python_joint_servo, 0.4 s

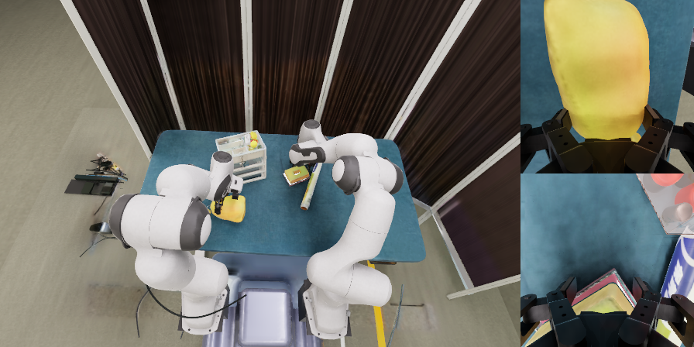R joints -17 42 25 -105 -25 140 -15, 634 -178 19, -1 1 -100, -14 -99 -1, 65. L joints -9 -8 1 -159 11 143 31, 352 214 111, -10 13 -99, -99 6 11, 77. Camera -197 24 1241, 54 1 -84, 3 -100 1
right.servo_j([-0.300, 0.734, 0.434, -1.828, -0.439, 2.450, -0.260])
right.gripper.move(0.065)
left.servo_j([-0.165, -0.148, 0.014, -2.767, 0.191, 2.491, 0.546])
left.gripper.move(0.077)

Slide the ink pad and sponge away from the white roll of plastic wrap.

right.servo_j([-0.285, 0.695, 0.438, -1.915, -0.471, 2.507, -0.249])
left.gripper.move(0.038)
